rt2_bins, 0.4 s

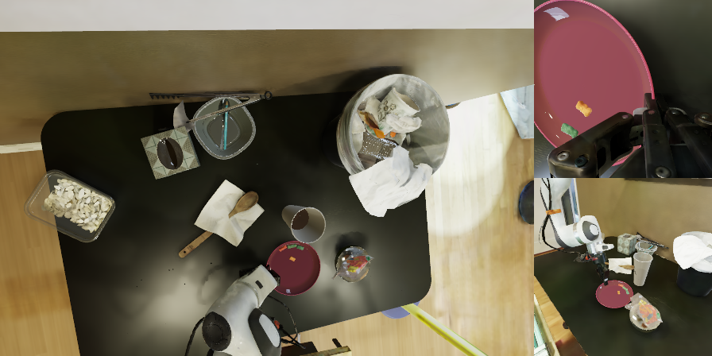R 414 -33 22, -4 -48 -88, 7 88 -48, 4. Camera 760 121 840, -6 -20 -98, -5 -98 21

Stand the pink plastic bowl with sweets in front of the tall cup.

0 128 128 128 128 128 128 255
